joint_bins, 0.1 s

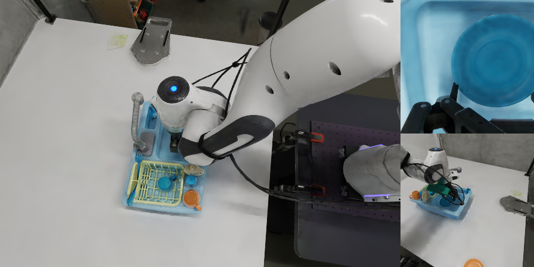R joints -2 43 -3 -110 2 156 -8, 630 -47 95, 7 -1 -100, -5 100 -1, 87. Camera 513 174 829, 5 -31 -95, -99 -15 0

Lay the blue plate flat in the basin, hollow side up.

128 130 128 129 128 129 127 135
